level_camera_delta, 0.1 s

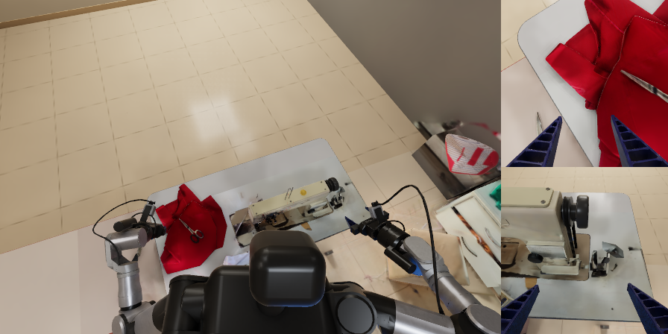R 463 1032 342, -33 58 74, 91 0 40, 103. L -414 1132 313, 5 88 47, 99 3 -16, 59. Camera 1290, 1 88 48, 100 -1 0

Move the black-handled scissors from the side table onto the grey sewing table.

L484511487494498502491
